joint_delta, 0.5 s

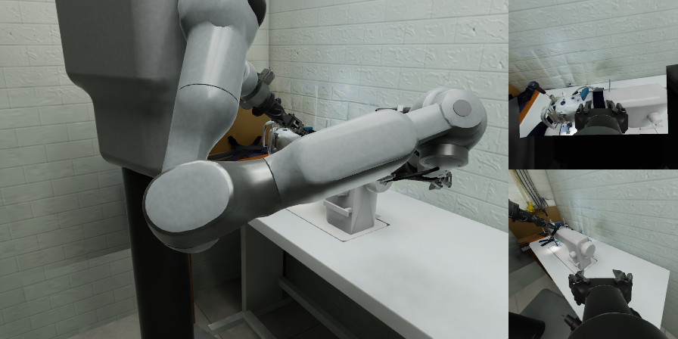R joints 82 -73 -86 116 5 -29 -79, 292 -446 207, 74 33 -59, 40 -92 -1, 89. L joints -31 -70 89 -113 -113 -5 -62, 496 -77 227, 73 -31 -61, -42 -90 -5, 50. Camera -482 -644 483, 75 58 -31, 61 -79 0

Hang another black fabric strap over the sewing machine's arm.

L450548477410460520470501
